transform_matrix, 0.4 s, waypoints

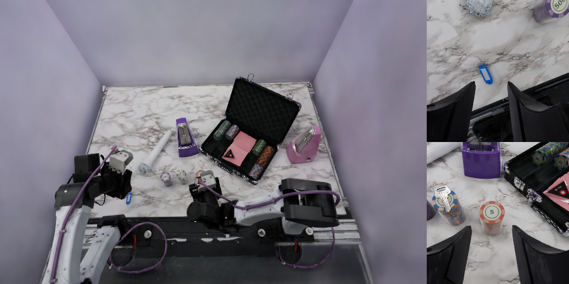R 174 0 98, 94 24 -24, 26 -96 4, 51. L 153 286 129, 51 -23 -83, -41 -91 0, 40. Camera -124 -47 905, 50 1 -86, -2 -100 -2
right matrix: 0.225 0.260 0.939 0.174 0.097 -0.965 0.244 0.000 0.969 0.036 -0.243 0.098; gripper: 0.051
left matrix: 0.754 -0.408 0.514 0.153 -0.335 -0.913 -0.234 0.286 0.565 0.004 -0.825 0.129; gripper: 0.040

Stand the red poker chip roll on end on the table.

right matrix: 0.305 0.269 0.913 0.168 0.107 -0.963 0.248 0.001 0.946 0.022 -0.322 0.121
left matrix: 0.755 -0.408 0.513 0.153 -0.335 -0.913 -0.234 0.286 0.564 0.005 -0.826 0.129
